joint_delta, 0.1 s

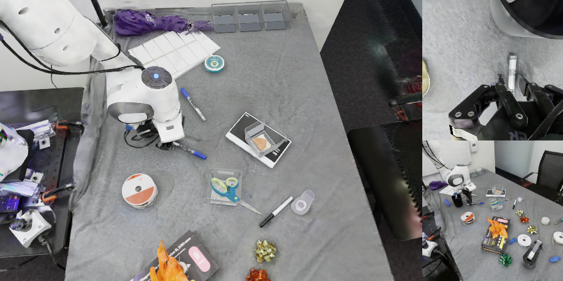R joints 2 32 1 -131 -2 164 37, 513 33 18, 0 0 -100, 55 84 0, 32. Camera 609 -408 894, 3 45 -89, 100 -7 0

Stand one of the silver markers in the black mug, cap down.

R499510501512500498498501
